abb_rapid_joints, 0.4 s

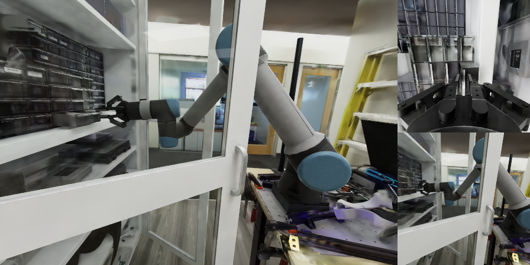R joints -199 -51 102 -223 -66 87, 789 -29 47, 99 8 -12, -12 0 -99, 16. Camera 381 585 121, 4 -98 -20, -100 -5 6
MoveAbsJ [-199.3,-51.0,101.6,-222.8,-66.3,87.1], vmax, fine, tool0;
g_MoveTo 15.6;

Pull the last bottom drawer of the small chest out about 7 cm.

MoveAbsJ [-199.6,-51.3,101.8,-222.5,-66.1,87.0], vmax, fine, tool0;
g_MoveTo 15.5;
